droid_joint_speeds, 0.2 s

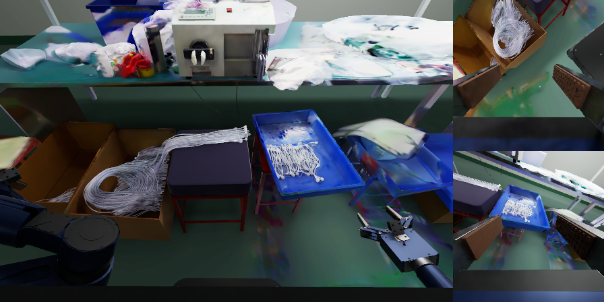R joints -81 27 -129 -59 85 113, 342 -448 37, 92 0 -38, 12 -95 30, 75. L joints 25 137 146 45 -108 -61, 324 527 146, 30 0 -95, -64 -75 -20, 75. Torso joints 60. Base. Camera 21 1 651, 68 0 -73, 0 -100 0

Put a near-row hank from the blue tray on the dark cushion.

[0.00, 0.00, 0.00, 0.00, 0.00, 0.00, 0.00, 0.00, 0.00, 0.00, 0.00, 0.00, 0.00, 0.01, 0.000, 0.051, 0.008, 0.00]
